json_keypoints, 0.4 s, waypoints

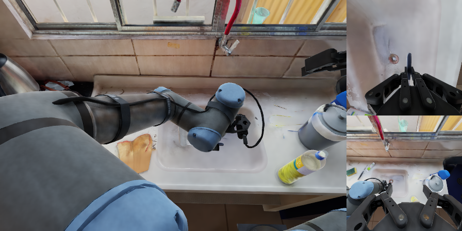R 377 -331 521, 47 2 -88, 3 -100 -1, 88. L 362 -130 142, 0 0 -100, -100 5 0, 13. Camera 44 16 846, 53 1 -85, 2 -100 0
{"right": {"points": [321.0, -333.7, 626.9, 375.0, -277.4, 521.1, 378.7, -384.9, 520.4]}, "left": {"points": [362.1, -130.6, 262.5, 345.1, -129.7, 142.5, 378.3, -131.2, 142.4]}}

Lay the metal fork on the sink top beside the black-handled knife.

{"right": {"points": [322.5, -324.2, 619.4, 376.6, -267.9, 513.6, 380.3, -375.4, 513.0]}, "left": {"points": [384.2, -77.5, 317.2, 374.1, -79.4, 197.3, 393.9, -76.2, 197.2]}}
